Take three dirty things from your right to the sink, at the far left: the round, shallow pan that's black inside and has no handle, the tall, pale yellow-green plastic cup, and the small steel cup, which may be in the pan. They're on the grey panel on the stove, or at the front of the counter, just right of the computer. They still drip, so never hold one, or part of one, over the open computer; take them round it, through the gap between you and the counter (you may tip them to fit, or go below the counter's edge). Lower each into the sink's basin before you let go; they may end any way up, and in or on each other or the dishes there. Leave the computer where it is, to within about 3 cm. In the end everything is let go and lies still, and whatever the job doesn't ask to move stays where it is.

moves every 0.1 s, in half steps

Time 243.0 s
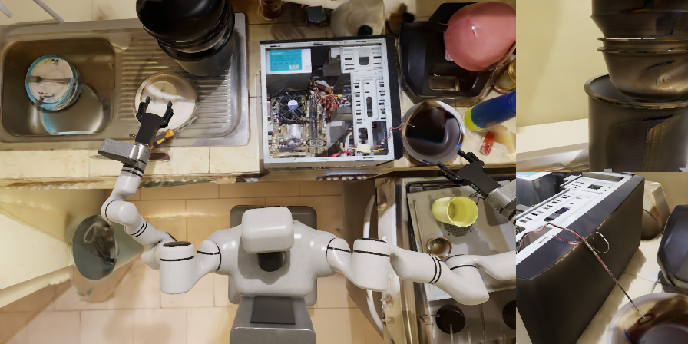C585 R628734278458560568585500552062e619708201 L419730321522525594597502477062e417749211

R506506470496508502463
R512510437492516505464
R519518400486526505476
R522520380484532507493
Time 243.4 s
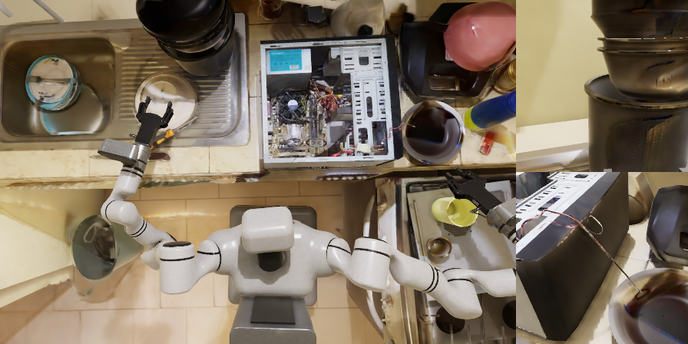C585 R630736264466563569591506540027e616709191 L419730321522525594597502477062e417749211

R523522370484536507500e450486393
R523522368483536509500e445476398
R527526366483538509500
R525530370483540509500
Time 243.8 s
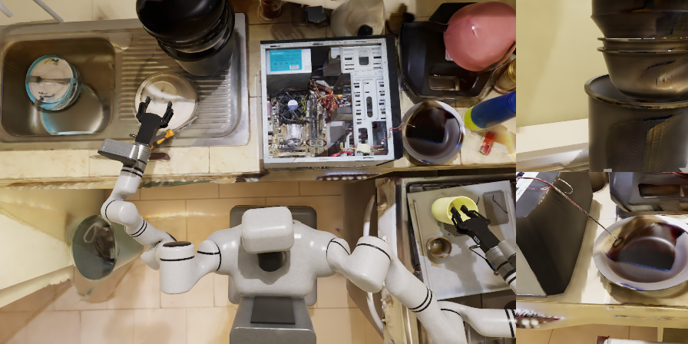C585 R635740239480570569598514515026e606706173 L419730321522525594597502477062e417749211

R523540372481542511500
R523546374481540513500
R524554378481540513500e455478457
R522560382481540513500e459480463
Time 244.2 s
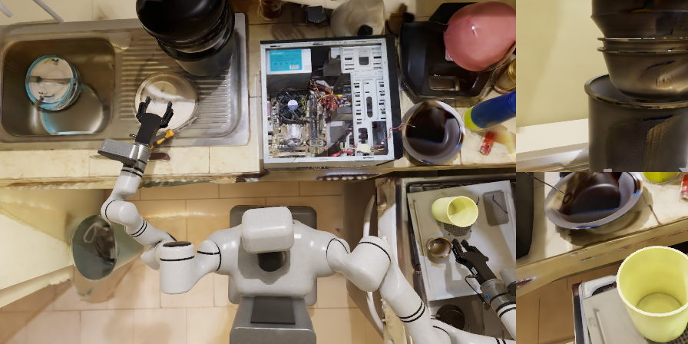C585 R640750214492577563596522485026e598703164 L419730321522525594597502477062e417749211

R521556392483538509500
R515554403485536509500
R511546423488528507500
R510538437490522505500
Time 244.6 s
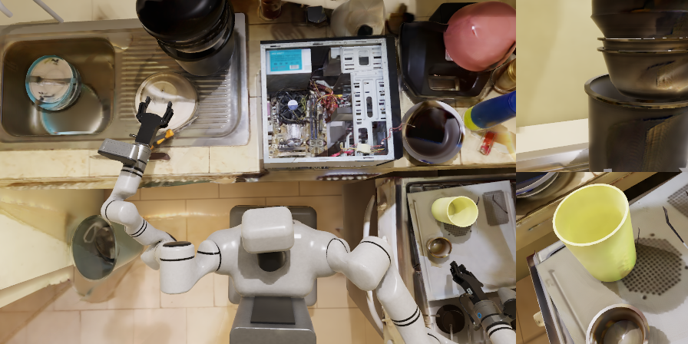C585 R644760197501583556589525462026e593702161 L419730321522525594597502477062e417749211

R506520466494512502500
R501506488
R500500498
hold
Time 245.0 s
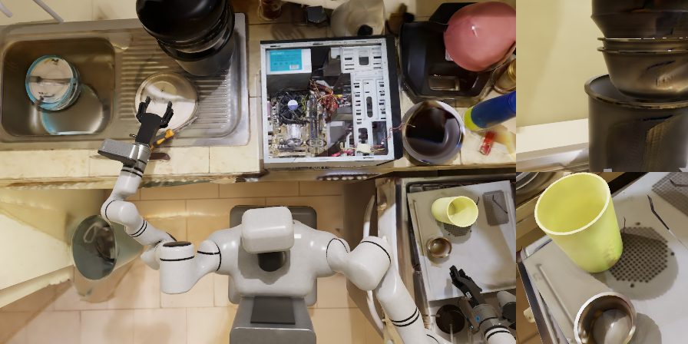C585 R644762194502584554588525459026e592703160 L419730321522525594597502477062e417749211

R500514528
R502528558
R499546566
R500558556
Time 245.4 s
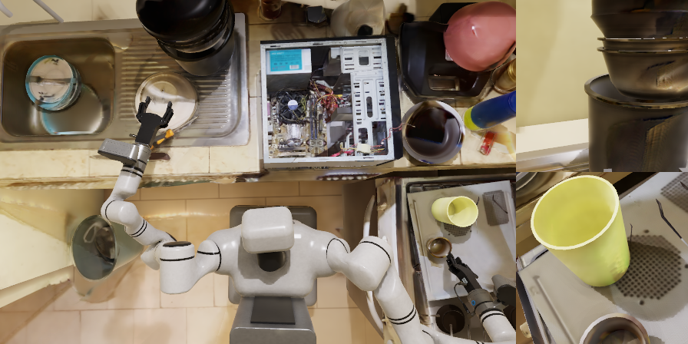C585 R645768204502584554587524458026e591708161 L419730321522525594597502477062e417749211

R498552536
R500538522
R499522510500500500474
R498510506500500500474
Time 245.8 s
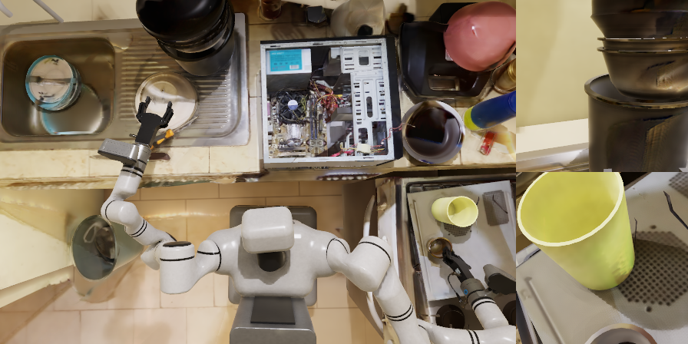C585 R645775207502584554588524458010e590713162 L419730321522525594597502477062e417749211

R500504502500500500485
R500502502500500500494
R500502502500500500494
R500502500500500500494
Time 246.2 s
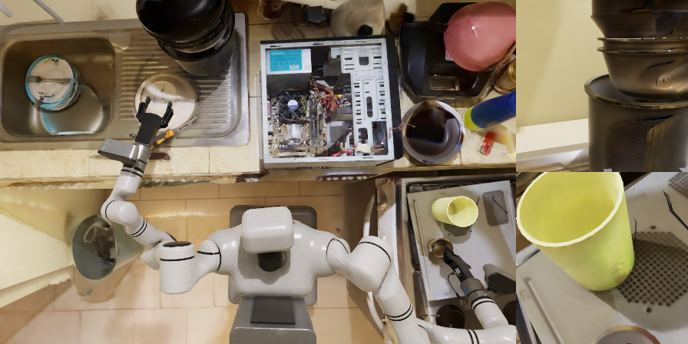C585 R645775208502584554588524458006e590713162 L419730321522525594597502477062e417749210

R496468502500498502494 L509498481500506504461
R492436505 L517496463501514508461
R455424523495482508494 L522496438499522514473
R413434540487466519494 L527496424497526516492
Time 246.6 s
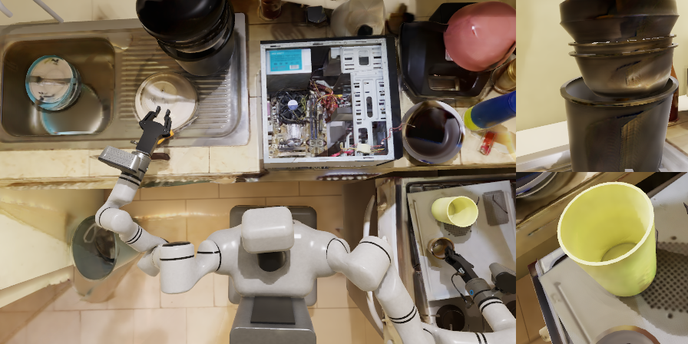C585 R638764211493585552589529464006e593708162 L424728312532526591593508465025e414746205

R385452554486456523494 L528494412493530519500
R380468558486454525494 L532492408493532519500
R374474559490452525494 L534490405493534521500
R376470559492450525494e540470527 L536488405491534519500
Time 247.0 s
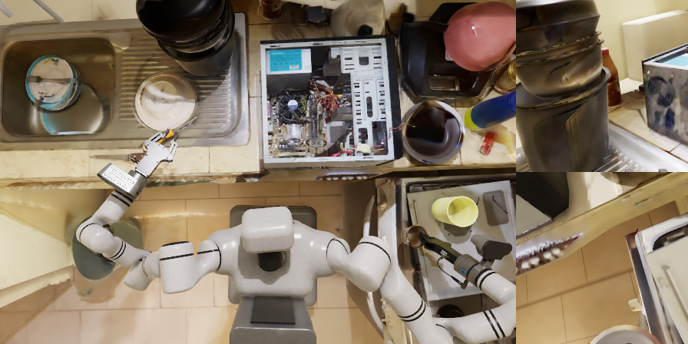C585 R613757223463585537589544489006e600703167 L432725293549534580581517443025e405739198

R375466553494450523494e542462531 L536484407489534519500
R379460550495450520494 L538482409489534521500
R377460549495448518494 L542478413489534521500
R375458547497444514494 L544474415489532521500
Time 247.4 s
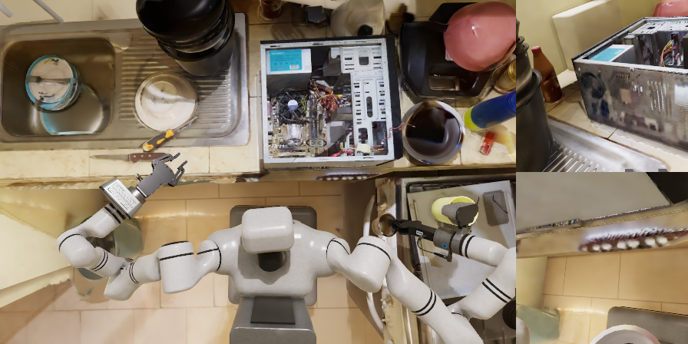C585 R587750233441579517580557517006e609698176 L441721275562545564562522425025e395727195

R377458545497444510494e556460578 L545472423490532523500
R377458543496446506494e557450598 L547474431488534523500
R379458542496452502494 L542476447487536521500
R377456543498454500494 L535476459489536519500
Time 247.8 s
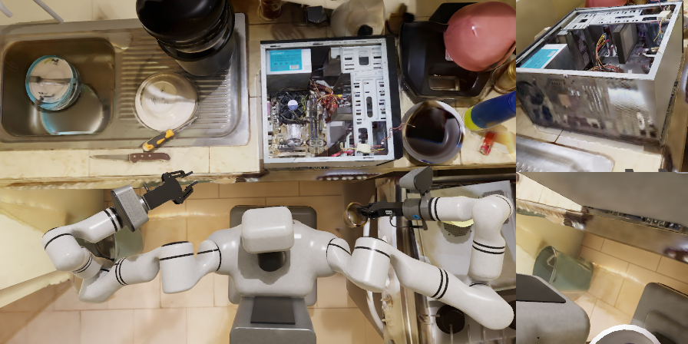C585 R562742242435575492567563539006e619690196 L450715262568559544539522410025e387711199

R377456541498466498494 L528482468489536517500
R377456543502476498494 L522484474487536517500
R377456541504484498494 L517486483489536515500
R375454541504490498494 L513488487489536513500
